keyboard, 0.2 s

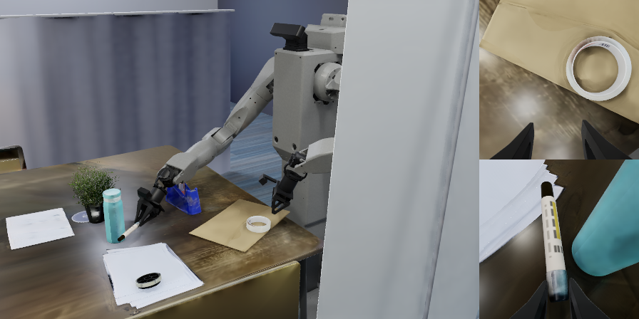R -382 835 1593, -47 61 -64, -87 -18 46, 19. L 131 775 1589, -42 91 4, 10 0 100, 41. Base. Head 0 58. Camera 895, 0 34 94, 100 0 0

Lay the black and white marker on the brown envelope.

R> d9 r19 w20 x19
